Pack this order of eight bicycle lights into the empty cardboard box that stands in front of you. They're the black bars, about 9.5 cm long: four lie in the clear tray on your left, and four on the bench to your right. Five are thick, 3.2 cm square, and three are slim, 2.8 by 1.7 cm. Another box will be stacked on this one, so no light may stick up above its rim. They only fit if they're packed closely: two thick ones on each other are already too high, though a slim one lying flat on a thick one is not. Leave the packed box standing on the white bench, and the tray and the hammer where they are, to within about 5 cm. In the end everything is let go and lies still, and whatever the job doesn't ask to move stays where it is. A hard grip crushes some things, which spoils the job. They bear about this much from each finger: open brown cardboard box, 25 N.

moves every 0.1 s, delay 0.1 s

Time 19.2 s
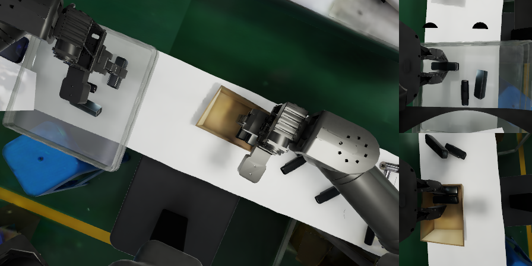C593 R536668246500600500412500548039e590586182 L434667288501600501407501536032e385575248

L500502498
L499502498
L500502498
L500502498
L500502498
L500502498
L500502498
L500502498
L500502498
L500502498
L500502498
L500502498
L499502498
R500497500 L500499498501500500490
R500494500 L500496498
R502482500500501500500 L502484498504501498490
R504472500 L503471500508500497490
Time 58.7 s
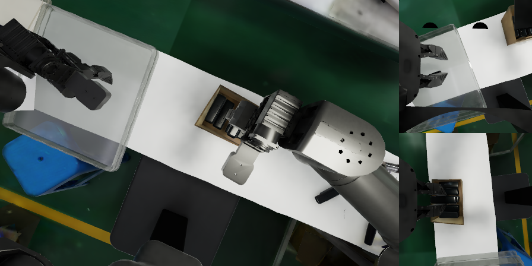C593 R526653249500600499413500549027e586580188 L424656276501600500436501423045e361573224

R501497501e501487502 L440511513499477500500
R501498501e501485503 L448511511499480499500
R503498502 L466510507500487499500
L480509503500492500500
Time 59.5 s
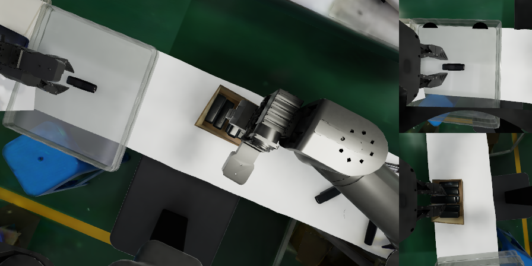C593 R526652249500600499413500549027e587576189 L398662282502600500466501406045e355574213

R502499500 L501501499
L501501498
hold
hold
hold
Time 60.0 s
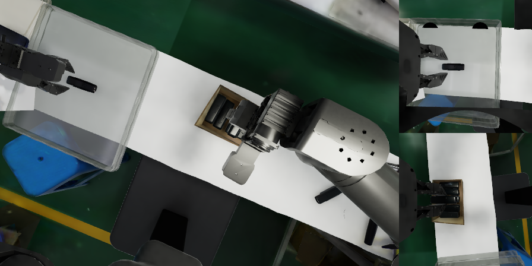C593 R527652249500600499413501549027e587575189 L398662282502600500466501406045e356574213

hold
hold
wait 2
R502503503 L503504499
R504505505500499500490 L507507497501500501500
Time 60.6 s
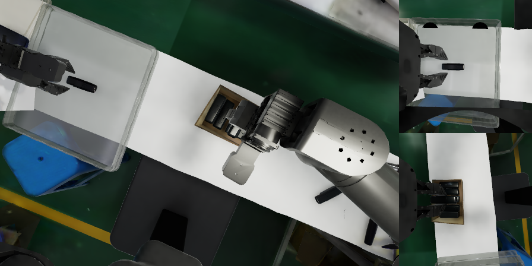C593 R526652249500600499413500549027e587574189 L398662282502600500466500406045e356574213

R504516504 L513512494
R502526502 L517515493501501502500
R501529499 L511513495
R500526498 L506510497
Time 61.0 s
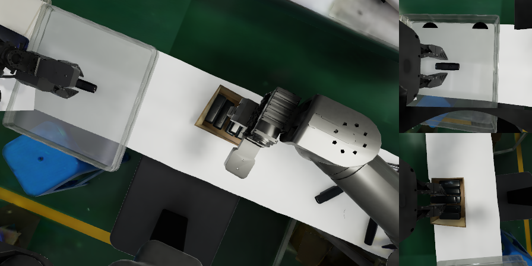C593 R528657251500600500413500549027e586576190 L403666280501600501466501406045e356574215

R500518499 L501509500
R500512498 L500510500
R500509500 L499508501
R500509500 L499505501
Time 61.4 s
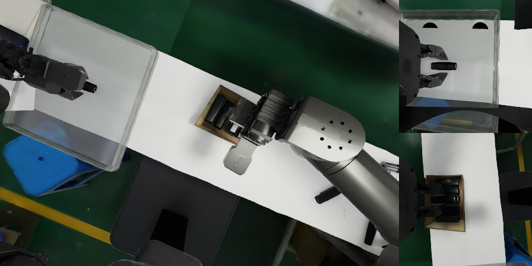C593 R528665251500600500413500549027e585579190 L404670279500600501466501406045e357574216

R500507499 L500502501500501500460
R500505499 L500500501500501500460
R499503499500499499514 L500500501500500500464
R499502500500499499507 L500500501500500500473
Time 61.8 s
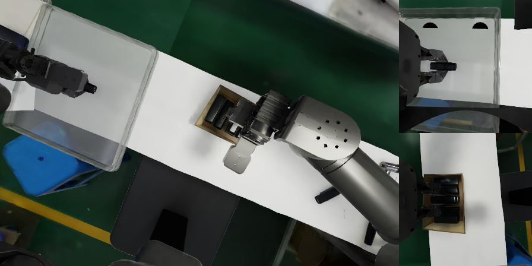C593 R528667251500600500413500549027e585580190 L404671279500600501465501406028e357574217

R499501500500499500506 L500500501500500500473
L500500501500500500473
hold
hold
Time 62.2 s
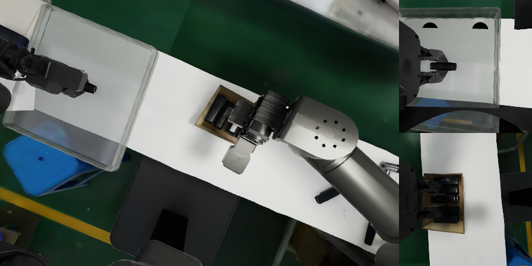C593 R528667251500600500412501548034e584580190 L404671279500600500465500406028e357574217

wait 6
R500497500 L500497501
R500494500 L500494501
R502481498 L500482501
R505470498500501500500 L501470502
R517468491501504500500 L509461503501503499490
R528472483502506500500 L516458501501506498490
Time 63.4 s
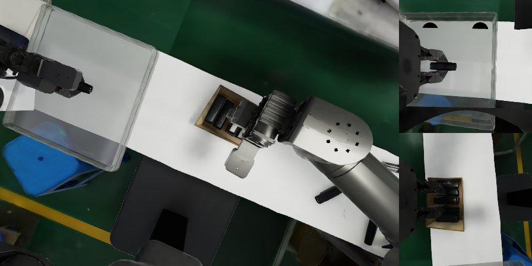C593 R528662250500600499412501548034e586578189 L404666278500600499465499406028e356574215

R543483471501509499500 L534466498502515498490
R551492464501510499500 L549476494502521499490
R556498460501511499500 L562487490501526500490
R557499459501511499500e526501435 L566494489501528500490
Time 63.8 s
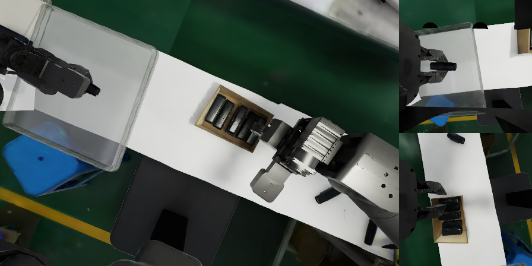C593 R546654238501600501419501559034e599574171 L419653276501600499445500416028e359573220

R557499458501511499511e520501434 L568497487500530500490
R556500458501512500511 L568499487500530500490
R556503458501512500509 L568500487501529500490
R557505458500512499500 L567501487501529500490
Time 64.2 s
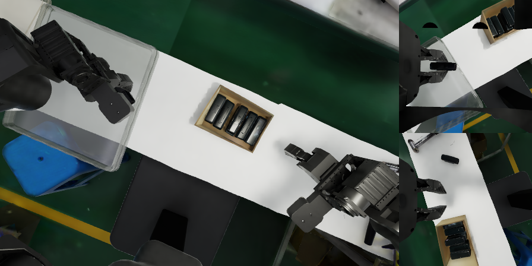C593 R569654221502600502429500571042e607572145 L447651271501600499416500446028e372571237

R557510458500511499500 L566500487500529500490
R557515458500511499500 L567499488500528500490
R558518456500512499500 L568499489501528500490e566488531
R556518457500512499500 L568499489501529500490e570488525
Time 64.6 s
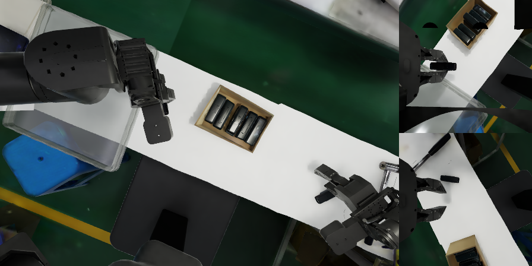C593 R591659206504600503441500581045e607569125 L475652265500600499401500485028e395568253

R547518463499510499500 L566498491501529500490
R538517470499508499500 L568499490501528499490
R521513483499505500500 L564499490501525499490
R510509490499503500500 L559499492501524500490
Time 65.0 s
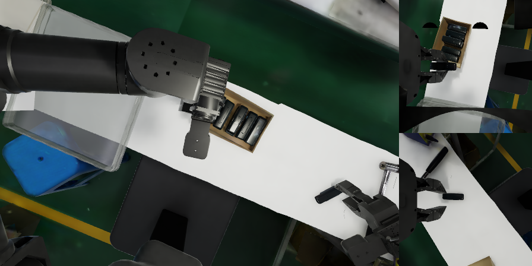C593 R608665193505600503451500587045e604567115 L502652259500600500403500526028e423566259

R502505497 L543499495501517500490
R501502498 L529499498500510499490
L513499501500504499490
L506499501
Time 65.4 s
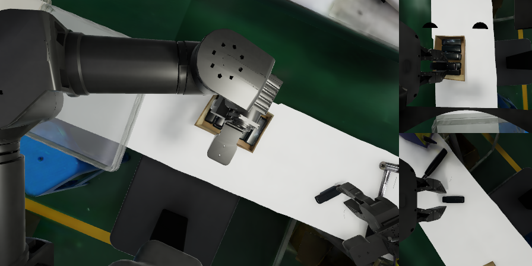C593 R610667191505600502452501588045e604567114 L517652256500600500411500546028e441567258

L502499501
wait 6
R496504498 L498503499500501500490
R493507497499500502500 L496506497
R487513493498500504500 L496516497
